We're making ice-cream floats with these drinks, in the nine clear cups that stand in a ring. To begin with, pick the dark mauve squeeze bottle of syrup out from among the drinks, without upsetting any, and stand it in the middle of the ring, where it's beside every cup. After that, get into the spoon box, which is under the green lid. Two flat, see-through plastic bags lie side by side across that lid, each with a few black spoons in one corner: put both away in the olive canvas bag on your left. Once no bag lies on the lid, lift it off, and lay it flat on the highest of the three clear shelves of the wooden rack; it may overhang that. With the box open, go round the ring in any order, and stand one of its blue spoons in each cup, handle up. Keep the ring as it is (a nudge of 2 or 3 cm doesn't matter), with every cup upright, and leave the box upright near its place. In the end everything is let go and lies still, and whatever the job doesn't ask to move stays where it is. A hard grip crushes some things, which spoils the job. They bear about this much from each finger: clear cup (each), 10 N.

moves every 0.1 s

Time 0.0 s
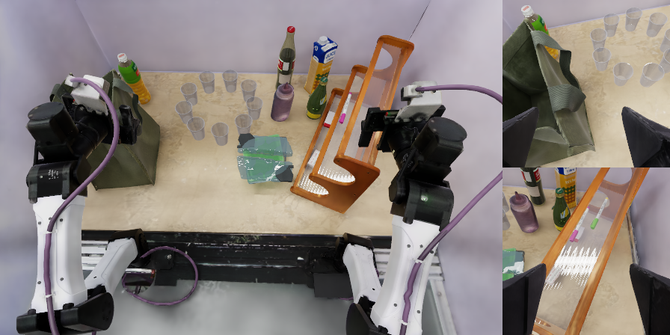C563 R579631349506523597600491496091 L417641360515532594598509482090

L513498508501504500500
L526496516501507500500
L535494522502510500500
L538495526502509500500
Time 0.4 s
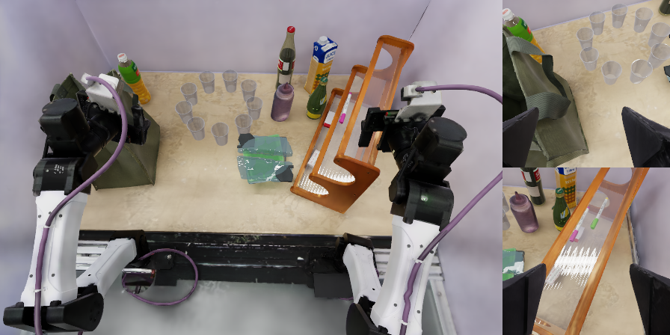C563 R579631349506523597600491496091 L425643362523535591596509472090

L535494529503507499500
L535492528504505498500
L535491526505505498500
L535494526504504497500
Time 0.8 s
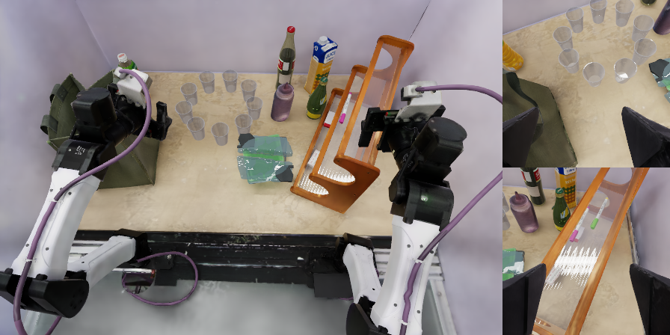C563 R579631349506523597600491496091 L437649369531540586592508463090

L535497526503504497500
L536500525502503497500
L537501524502503497500
L538501523502503497500
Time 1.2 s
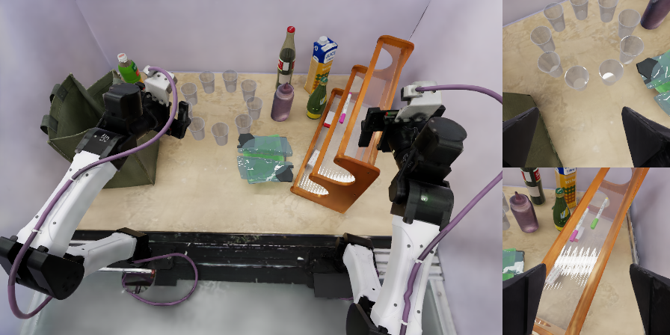C563 R579631349506523597600491496091 L449656374536546581590507456090

L539500523502503497500
L539500523502503496500
L540498523503503496500
L541495524505503495500
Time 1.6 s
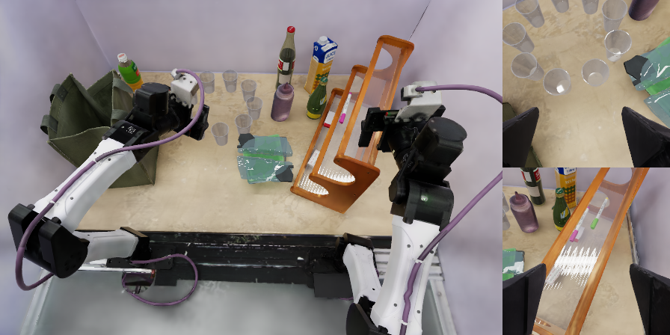C563 R579631349506523597600491496091 L460665377539552576587505451090

L543493524506504495500
L544493525506504494500
L545492525506504494500
L546492525506504494500
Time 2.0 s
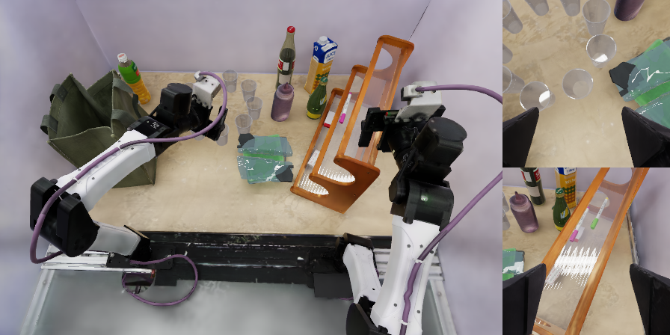C563 R579631349506523597600491496091 L471672381543554572584504446090

L547491525506504493500
L548491526507504493500
L548491527507503492500
L548491527508503492500
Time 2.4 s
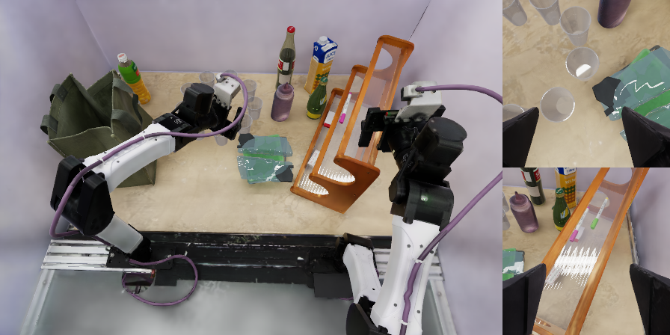C563 R579631349506523597600491496091 L484678386547555569581503442090

L548491527508503491500
L548491528509504491500
L546489527509503490500
L537485523508502491500
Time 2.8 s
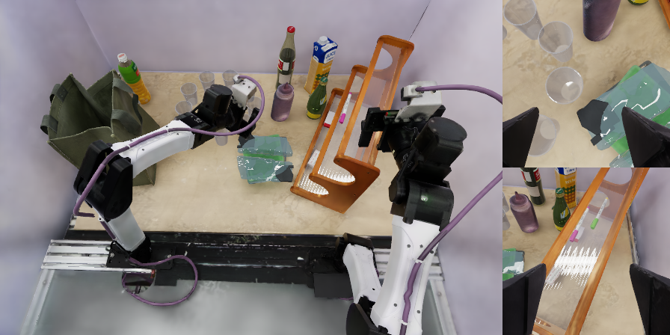C563 R579631349506523597600491496091 L495684391551553568579502439090

L533483520508502491500
L529481519508502491500
L528481519508502491500
L527483517507502492500
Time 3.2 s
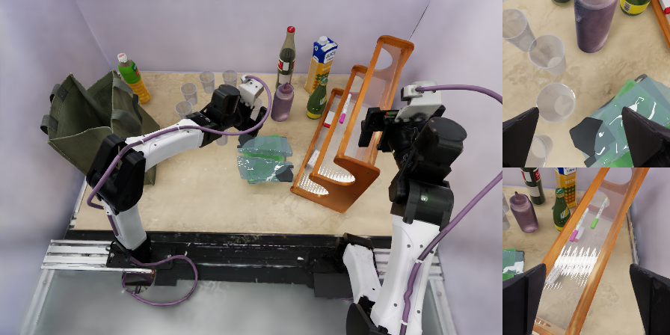C563 R579631349506523597600491496091 L501686394553550568578502438090

L524484515506502493500
L522482513506501493500
L521481512506501493500
L520481512506501493500
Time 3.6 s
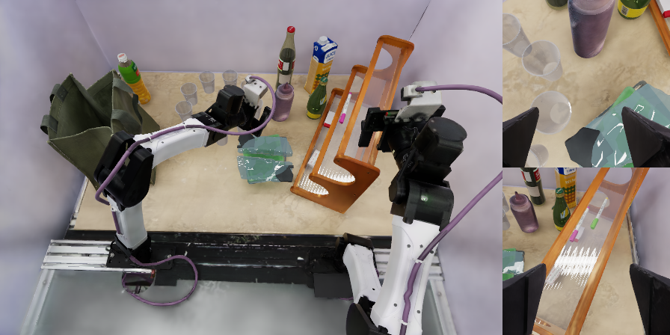C563 R579631349506523597600491496091 L504687396554549568578502437090

L520482512506501493500
L519482512506501493500
L517481510505501493500
L515479509505501493500
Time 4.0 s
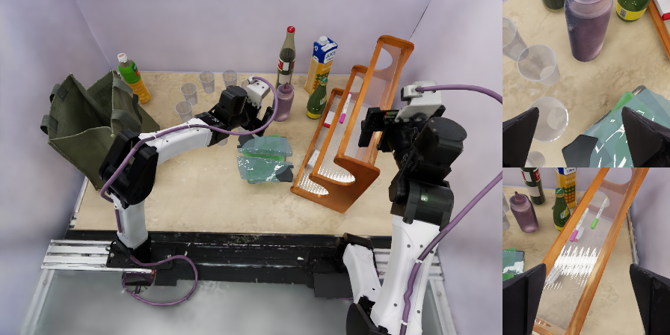C563 R579631349506523597600491496091 L506689397555549568577501437090

L514478508505501493500
L513477507505501494500
L513478507505501494500
L513479507505501494500
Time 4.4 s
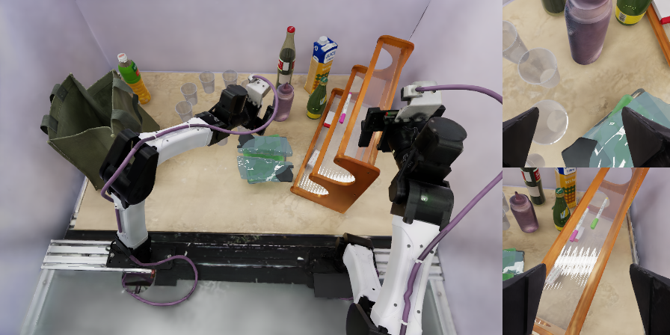C563 R579631349506523597600491496091 L507687398556547569577501437090

L511481505505501495500
L508489503503501496500
L504496501
hold
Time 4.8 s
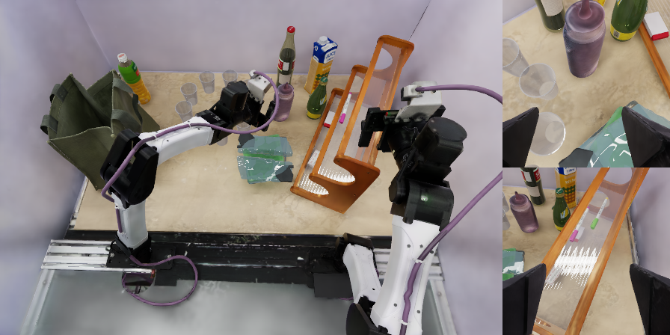C563 R579631349506523597600491496091 L509683399558542570577500436090

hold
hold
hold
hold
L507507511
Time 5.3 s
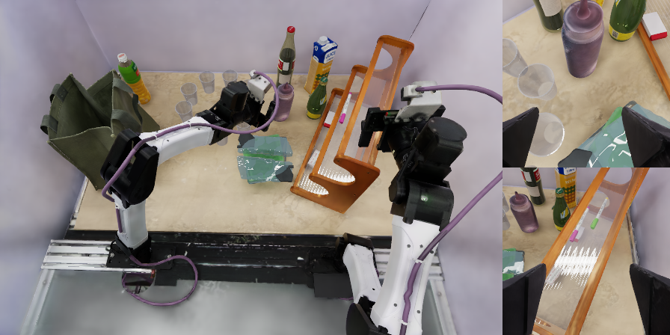C563 R579631349506523597600491496091 L510683399558542570577500436090

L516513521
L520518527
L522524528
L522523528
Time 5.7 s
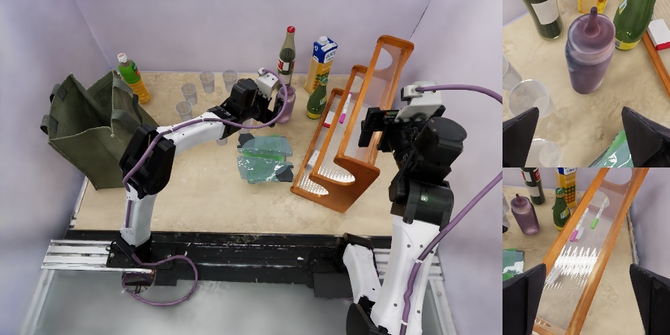C563 R579631349506523597600491496091 L517689408559541570577500436090

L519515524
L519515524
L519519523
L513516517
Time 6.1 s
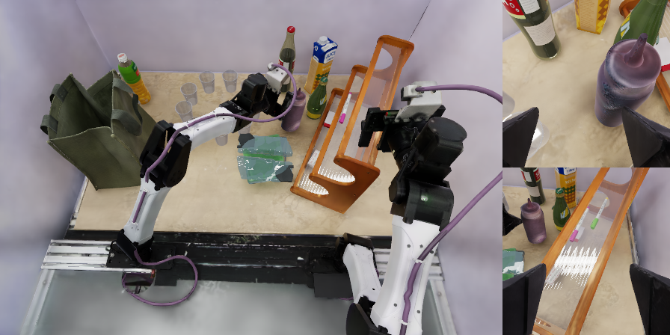C563 R579631349506523597600491496091 L525690417560538571576499435090

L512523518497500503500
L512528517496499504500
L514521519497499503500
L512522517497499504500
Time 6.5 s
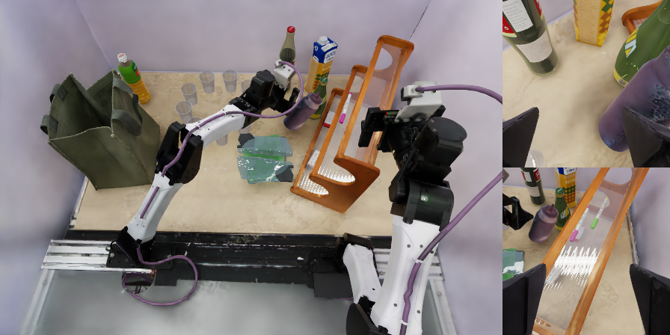C563 R579631349506523597600491496091 L531695424560536571576499435090

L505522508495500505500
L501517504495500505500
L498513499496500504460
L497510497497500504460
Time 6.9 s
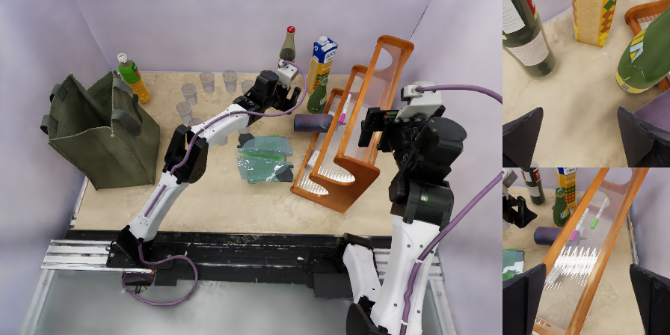C563 R579631349506523597600491496091 L533697427560538570576499435067

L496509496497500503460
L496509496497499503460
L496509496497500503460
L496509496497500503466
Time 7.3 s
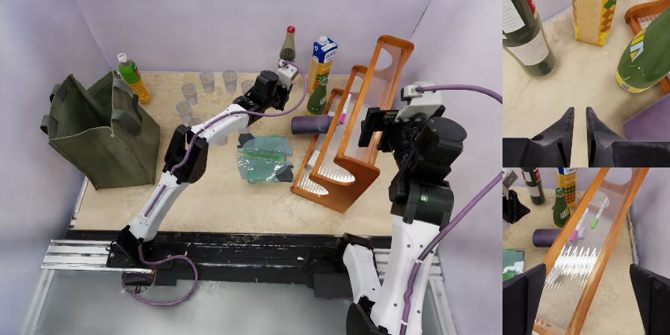C563 R579631349506523597600491496091 L533698427560539570576499435008

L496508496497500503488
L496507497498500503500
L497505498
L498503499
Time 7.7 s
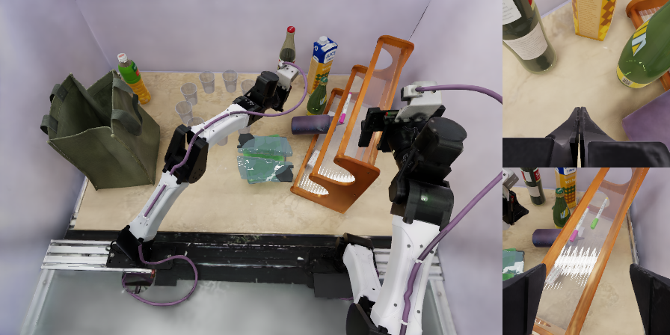C563 R579631349506523597600491496091 L532699426559541569576499435000

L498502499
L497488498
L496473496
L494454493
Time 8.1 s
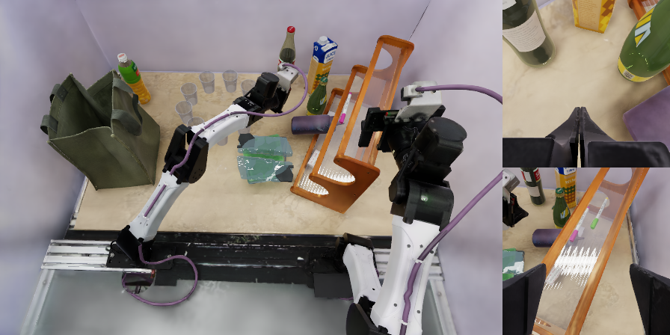C563 R579631349506523597600491496091 L531702425558545568576499435000

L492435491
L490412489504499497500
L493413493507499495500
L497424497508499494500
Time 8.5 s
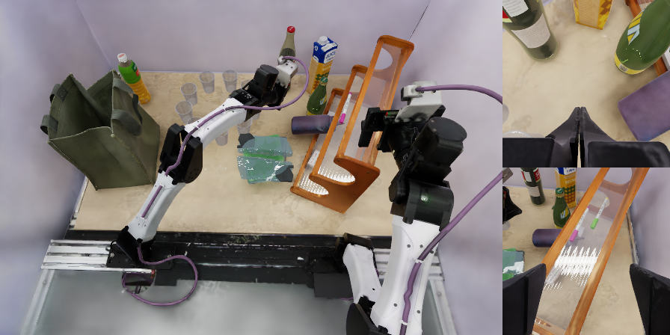C563 R579631349506523597600491496091 L529692422557548567576499435000

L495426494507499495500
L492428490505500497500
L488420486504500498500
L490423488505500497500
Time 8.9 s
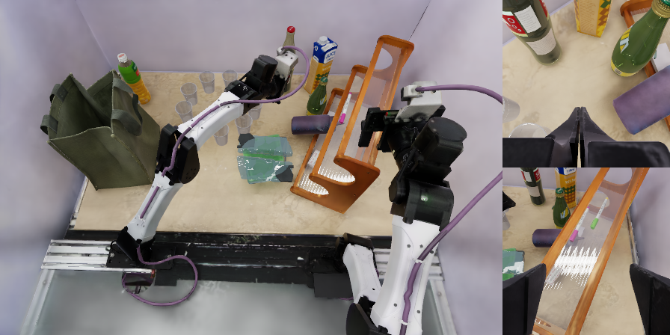C563 R579631349506523597600491496091 L527682420557548567576499435000

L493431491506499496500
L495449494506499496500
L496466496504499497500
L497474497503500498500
